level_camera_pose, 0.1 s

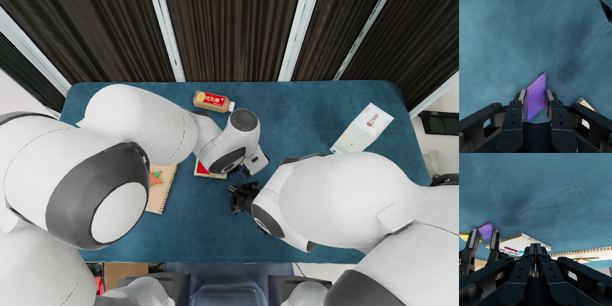R 7 808 225, -56 64 52, -68 0 -73, 1. L 33 847 321, 1 100 0, -79 1 -61, 23. Camera 867, -1 91 41, 100 1 0
R502702306444564552432500427001 L508712330501600500421501439023

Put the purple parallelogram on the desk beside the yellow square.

R502702306444564552432500427000 L508712330501600500421501439039
